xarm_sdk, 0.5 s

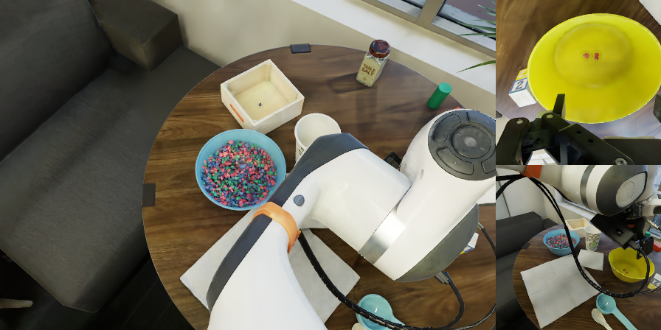R 731 -112 125, 33 -5 -94, 16 99 0, 87. Camera 353 -57 742, 35 29 -89, 65 -76 1
arm.set_servo_cartesian([731.3, -111.9, 124.9, 179.9, 19.6, 170.8])
arm.set_gripper_position(846)

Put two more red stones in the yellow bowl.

arm.set_servo_cartesian([730.0, -111.4, 124.7, 180.0, 19.6, 170.8])
arm.set_gripper_position(848)
